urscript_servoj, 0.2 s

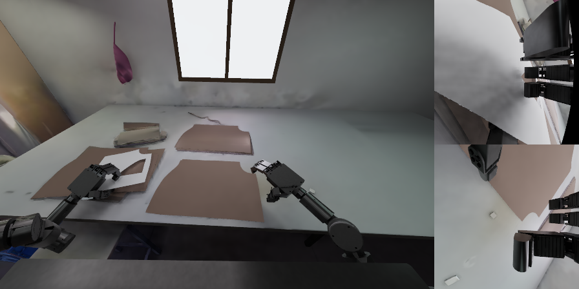R joints -108 97 -112 128 34 -26 121, 461 -238 103, 25 12 -96, -96 -6 -26, 124, tips -60 -28 152, -102 -169 146, -78 -190 142, -6 -90 64. L joints -121 -54 -104 -16 -138 -114 -21, 513 526 56, 43 -24 -87, 89 -3 45, 22, tips -56 90 121, -56 111 111, -33 139 122, -11 105 32. Torso joints 11. Base. Camera 52 -1 660, 79 0 -61, 1 -100 1
servoj([-1.8890, 1.6843, -1.9550, 2.2323, 0.5973, -0.4570, 2.1118]) # right
rq_move(1) # right
set_thumb([-0.060, -0.028, 0.152]) # right
set_index([-0.102, -0.169, 0.146]) # right
set_middle([-0.078, -0.190, 0.142]) # right
set_ring([-0.006, -0.090, 0.064]) # right
servoj([-2.1133, -0.9500, -1.8134, -0.2716, -2.4066, -1.9880, -0.3689]) # left
rq_move(212) # left
set_thumb([-0.056, 0.090, 0.121]) # left
set_index([-0.056, 0.111, 0.111]) # left
set_middle([-0.033, 0.139, 0.122]) # left
set_ring([-0.011, 0.105, 0.032]) # left
set_torso([0.011])
set_base([0.000, 0.000, 0.0000])

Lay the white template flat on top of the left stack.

rq_move(0) # right
set_middle([-0.079, -0.190, 0.142]) # right
servoj([-2.1321, -0.9609, -1.8261, -0.3424, -2.4230, -1.9641, -0.3942]) # left
rq_move(204) # left
set_thumb([-0.055, 0.085, 0.125]) # left
set_middle([-0.034, 0.141, 0.123]) # left
